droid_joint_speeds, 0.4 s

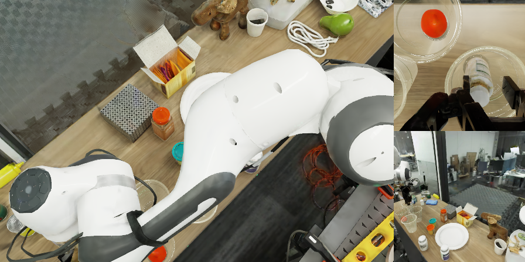R joints 9 64 45 -78 -41 117 59, 519 470 104, -15 -1 -99, 0 100 -1, 39. Camera 289 415 989, 29 -29 -91, -71 -71 0

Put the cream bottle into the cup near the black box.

[0.00, -0.01, -0.01, -0.01, 0.00, 0.01, 0.00, 0.53]
